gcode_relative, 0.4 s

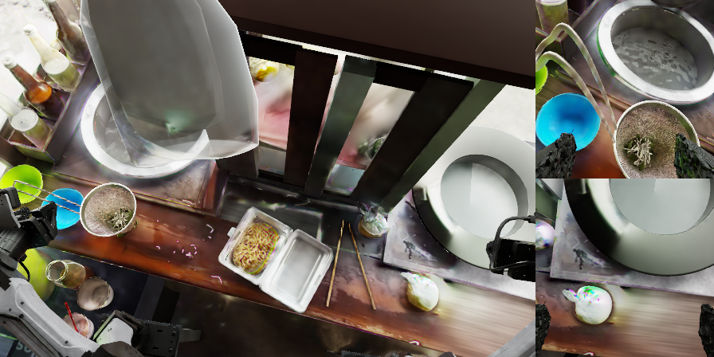R 269 -475 308, 45 0 -89, 0 -100 0, 94. L 225 499 281, 81 13 -58, 27 -95 18, 62. Camera 53 -15 1065, 37 5 -93, 14 -99 0

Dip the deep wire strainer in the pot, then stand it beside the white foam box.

T2 G91 G1 X-0.9 Y9.9 Z-8.5 A-1.4 B-0.4 C1.8 S56.5
